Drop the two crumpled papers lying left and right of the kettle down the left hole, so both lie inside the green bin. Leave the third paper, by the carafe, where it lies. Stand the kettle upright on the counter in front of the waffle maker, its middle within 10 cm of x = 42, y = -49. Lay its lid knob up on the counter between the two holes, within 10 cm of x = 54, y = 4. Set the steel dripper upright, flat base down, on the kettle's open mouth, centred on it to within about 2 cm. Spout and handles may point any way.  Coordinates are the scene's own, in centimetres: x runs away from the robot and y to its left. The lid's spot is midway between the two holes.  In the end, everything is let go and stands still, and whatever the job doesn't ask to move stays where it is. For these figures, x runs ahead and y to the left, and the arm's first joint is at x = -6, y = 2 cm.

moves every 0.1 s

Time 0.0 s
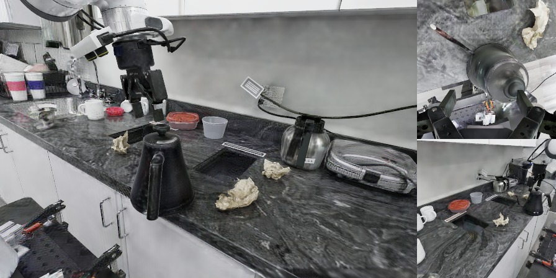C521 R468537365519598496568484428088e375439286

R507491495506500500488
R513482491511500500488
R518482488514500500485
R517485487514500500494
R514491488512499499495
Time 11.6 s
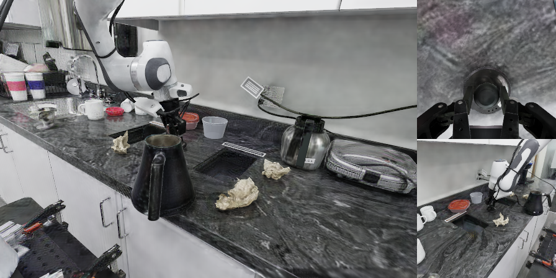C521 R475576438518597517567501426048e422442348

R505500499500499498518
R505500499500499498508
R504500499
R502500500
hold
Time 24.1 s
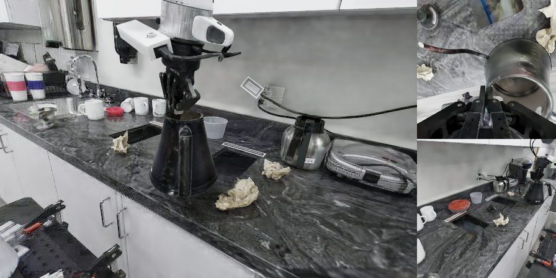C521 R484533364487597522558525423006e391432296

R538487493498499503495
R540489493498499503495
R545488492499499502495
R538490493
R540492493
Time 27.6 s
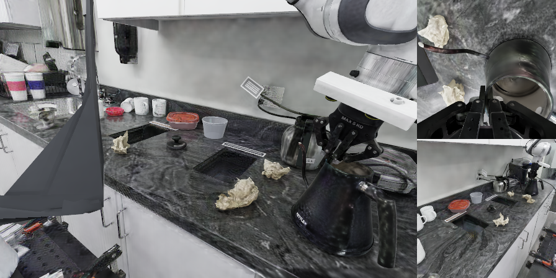C521 R565549347485597519558524423006e458457331

R502503507
R501504507
R501506507
R501506507501500500539
R501506507501500500539
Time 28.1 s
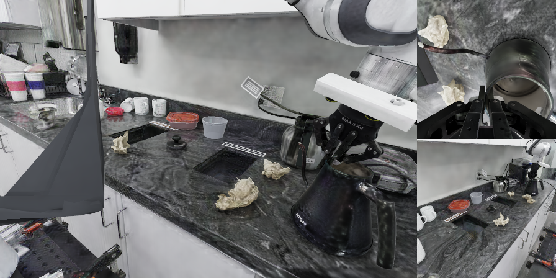C521 R565549347485597519559524423012e458457331

R501506507501500500537
R501507506501500501527
R500507506501500501518
R500507505501500501508
R501506503
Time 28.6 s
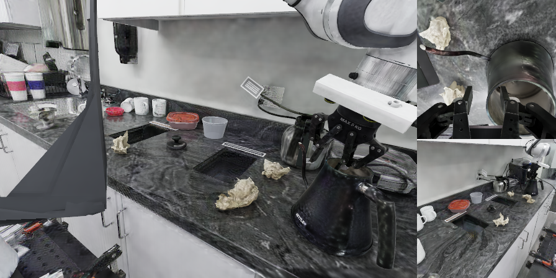C521 R565550348485597520558525423044e458458331

R501504502
R501502501
hold
hold
hold
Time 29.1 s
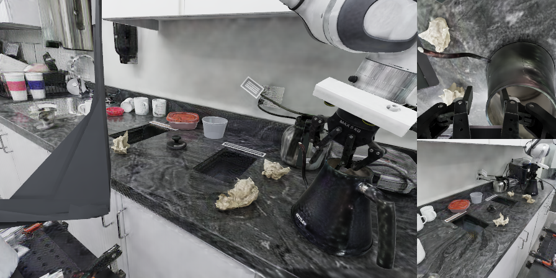C521 R565551349484597520559526423044e459458331

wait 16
R499495499
R500490498
R502483497
R503477496
R501468498499500499500
R498462499
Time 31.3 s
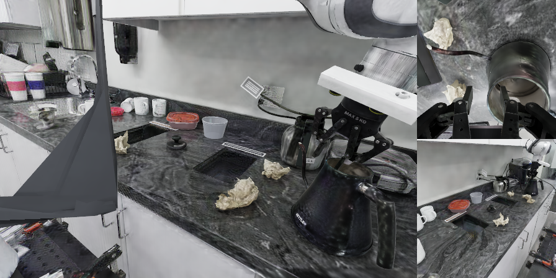C521 R566545348484597521559526423044e457457331

R483465503497499498516
R470470505494499497516
R461477507493500496514
R455494509493500496517
R453509509494500495513
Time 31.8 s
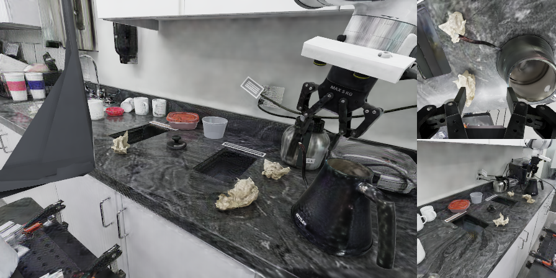C521 R557536351486598516562521425068e448449331

R453520507494500494510
R455529505494500494513
R456532505494500494512
R459532505494500494512
R461532506494500493508
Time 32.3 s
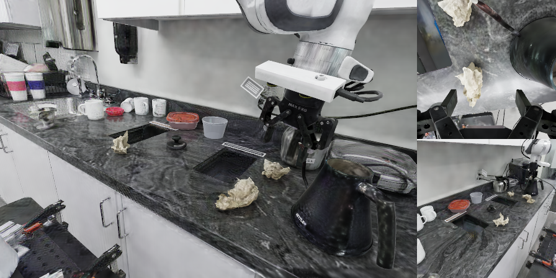C521 R542548354490599509565514425086e437441330

R463531506494499493500
R466528507494499493500
R474519505496500494500
R479515505497500494500
R483511504497500494500
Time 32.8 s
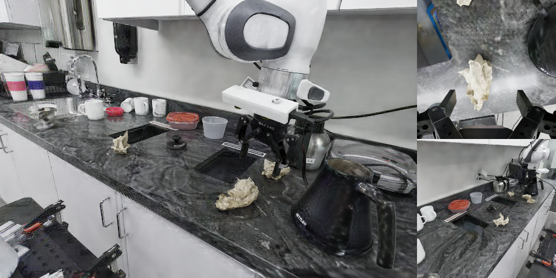C521 R532559356493600504566507426088e432439329

R485510504497500494500
R487509505497500494500
R490507505498500495500
R492504505498501495500
R494503504499501495500
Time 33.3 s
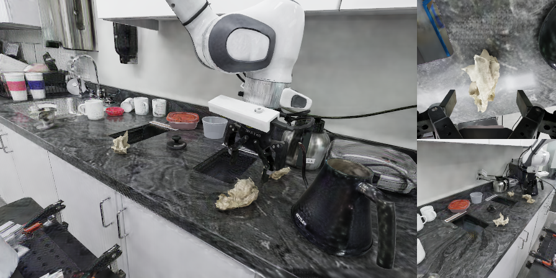C521 R527563356495600501567504426088e430438329

R495502504499501495500
R495502505499500495500
R495502505498500495500
R497499505499500496500
R499497504499501496500
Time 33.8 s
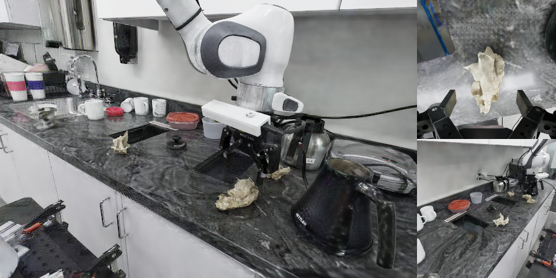C521 R524566357497600500568503426088e429437329

R502496504499501496500
R503495503499501496500
R503495503499501496500
R503495503500500496500
R501496503500500497500
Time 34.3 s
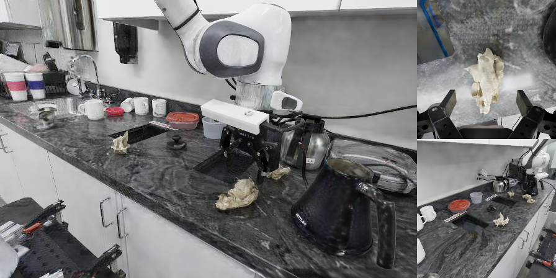C521 R525565357499600500567501426088e429437328

R500497502
hold
hold
hold
R501501498
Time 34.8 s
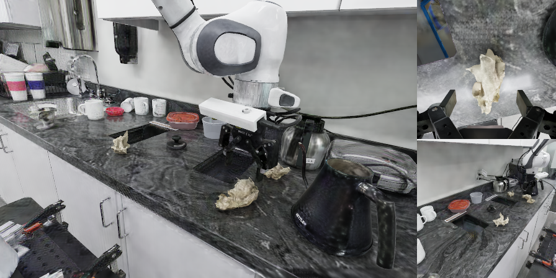C521 R525564358500600500567500426088e428437328

R501501499
R501501499
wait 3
R501513500
R502524500
R502535501500498500500
R503542501
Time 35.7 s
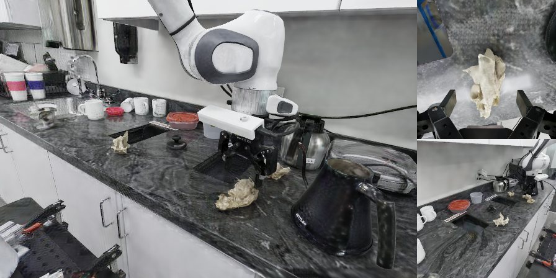C521 R524569357501600500567499426088e430438329

R503539502
R504533502
R504523502
R504516502501498501500
R504509503501498501460
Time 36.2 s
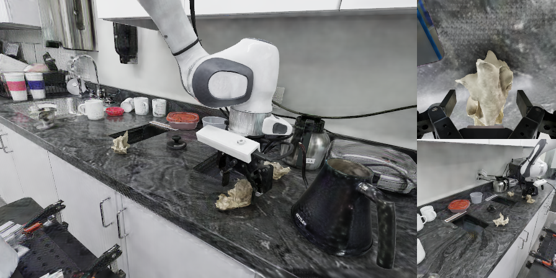C521 R524579357500600498568499427087e434441333

R505505503502498500460
R506503503502499500460
R505502503502499500460
R505503503501499500460
R504503503501499500460
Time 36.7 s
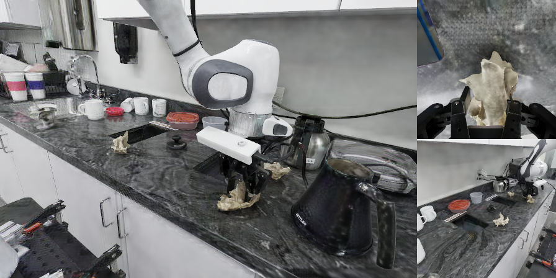C521 R524579357500600499569499427051e435441334

R504503503501499500460
R504503502501500501460
R503503501500500501460
R501503500
R500503499
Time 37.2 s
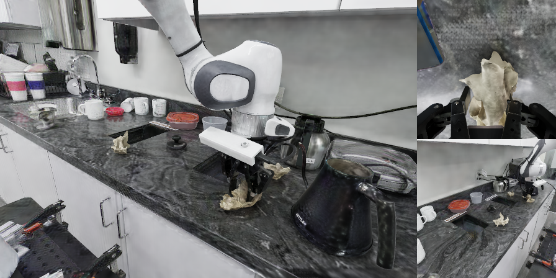C521 R526580358501600501569500428051e436442334

R498502499
R498502499
R497494498
R497487498
R497472498
R497457498
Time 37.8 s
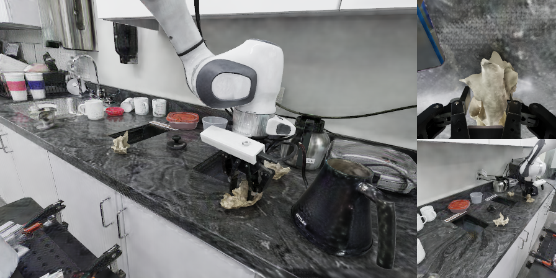C521 R526578358500600500569500428051e435442334

R497459497
R495466497
R493477496
R492486495
R492490495
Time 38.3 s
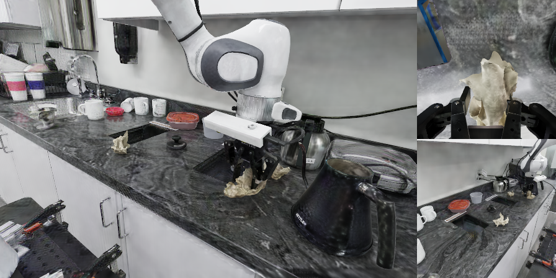C521 R527571358500600501570501428051e432439331

R492492496
R493493498
R494495499
R496498500
hold
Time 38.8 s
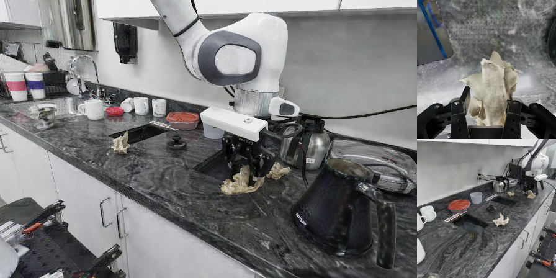C521 R525569358499600500569500427051e430438330

hold
R502502500
R503501500
R503501500
R503501501
R503501501
R503501501
R503501501
R503501501
R503501501
R503501501
R503501501
R502501500
R501501500
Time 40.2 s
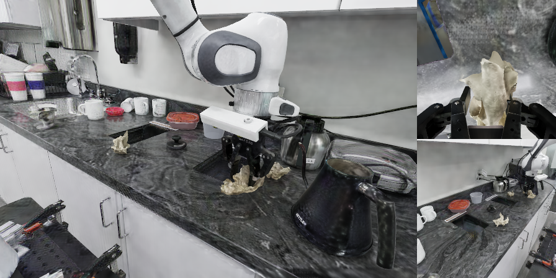C521 R525569358499600500569500427051e430438330

hold
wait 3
R491500511
R482500522501499499490
R473500532
R465499538501499499490
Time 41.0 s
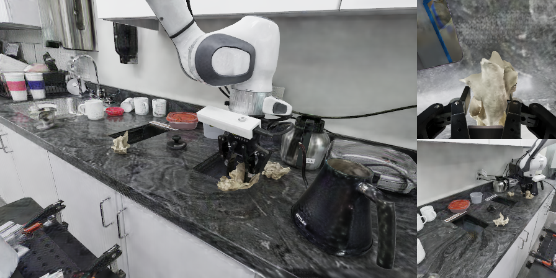C521 R522570364500600500570500428051e430438331

R461497538502499499490
R469495526
R468494524
R467494523502500498490
R463494529
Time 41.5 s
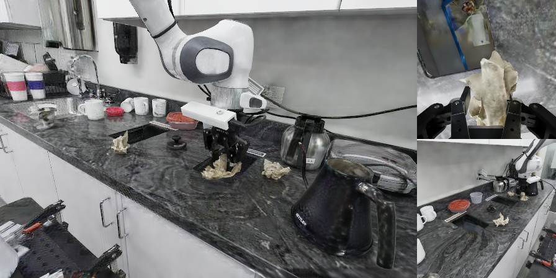C521 R513570376501600501571500430051e426437332

R469495523
R468495524502500499490
R467495525
R464495529502500499490
R470495522
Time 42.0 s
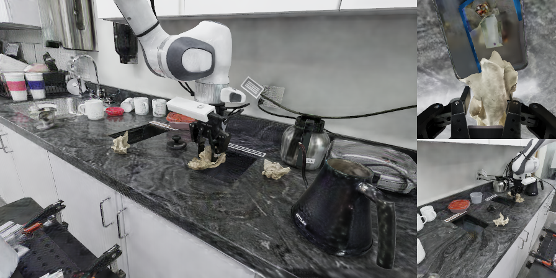C521 R504570386501600502572500430050e423436332

R469495523502500499490
R468495524502500499490
R465495528
R471495521502500499490
R470495522
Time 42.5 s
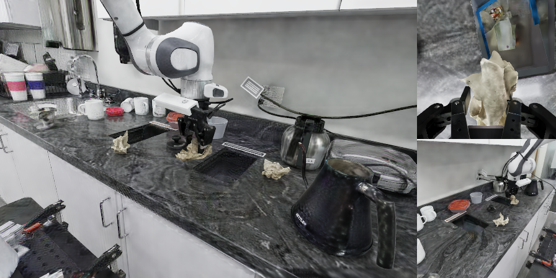C521 R494569398502600503573501432050e420436333

R469496523502499499490
R466496527
R472496521
R471496522
R471496524501500498490
